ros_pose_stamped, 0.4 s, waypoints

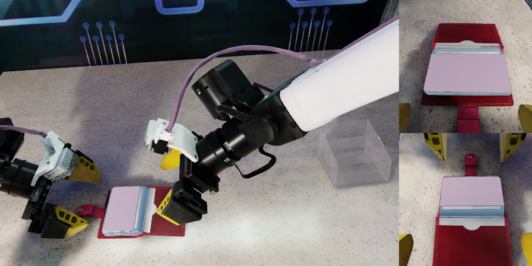R 227 42 75, 2 76 -65, 100 -4 -2, 95. L 246 182 34, -6 -85 -52, -100 6 0, 94. Camera -125 -4 495, 75 -3 -66, -7 -100 -4
right_pose: {position: {x: 0.2273, y: 0.0424, z: 0.0752}, orientation: {x: -0.657, y: -0.627, z: -0.295, w: 0.296}}
right_gripper: {position: 0.0948}
left_pose: {position: {x: 0.2460, y: 0.1818, z: 0.0342}, orientation: {x: 0.598, y: -0.636, z: 0.333, w: 0.357}}
left_gripper: {position: 0.0943}

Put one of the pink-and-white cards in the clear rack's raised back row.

right_pose: {position: {x: 0.2361, y: 0.0738, z: 0.0527}, orientation: {x: -0.658, y: -0.625, z: -0.299, w: 0.293}}
right_gripper: {position: 0.0958}
left_pose: {position: {x: 0.2452, y: 0.1783, z: 0.0308}, orientation: {x: 0.586, y: -0.623, z: 0.350, w: 0.382}}
left_gripper: {position: 0.0954}
